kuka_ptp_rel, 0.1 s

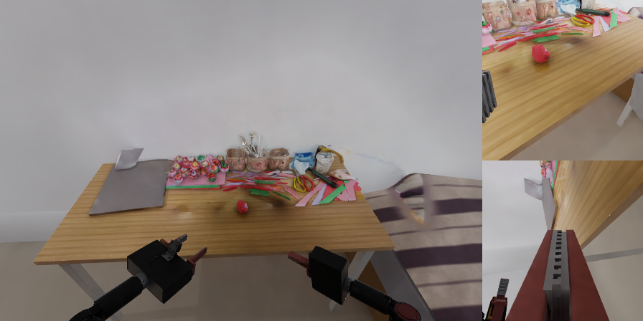R joints 95 -97 -72 -71 73 61 -10, 487 -155 155, 64 72 -27, -19 -20 -96, 0. L joints -71 -82 130 -121 13 32 -7, 482 145 231, 77 -55 -34, -58 -82 1, 70. Torso joints 661. Base. Camera 103 -1 829, 79 0 -61, -1 -100 -1

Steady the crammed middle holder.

SET_base({forward 5.0, left -1.0, turn_left 0.00})
